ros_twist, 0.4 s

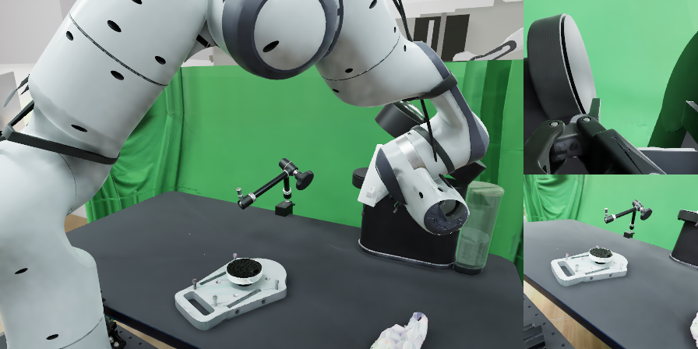R 732 -273 288, 91 41 1, 9 -24 97, 70. Camera -171 -431 505, 81 51 -28, 54 -84 0

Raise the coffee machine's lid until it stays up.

twist: {linear: {x: -0.049, y: -0.023, z: 0.000}, angular: {x: 0.00, y: 0.00, z: 0.00}}
gripper: {position: 0.070}
